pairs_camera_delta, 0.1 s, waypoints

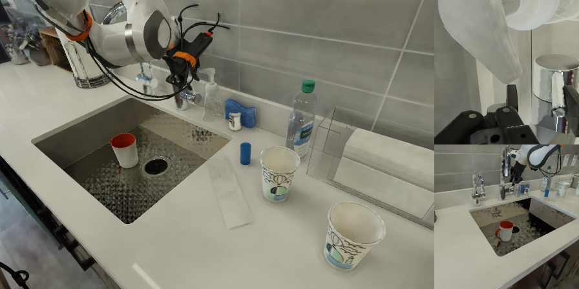R -84 -210 874, 31 42 85, -57 80 -19, 40. Camera 498, -5 -79 -62

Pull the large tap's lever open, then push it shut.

position x=+3 y=-7 z=-4 rotation rx=+0.9 ry=+0.3 rz=-0.6 grip=+1
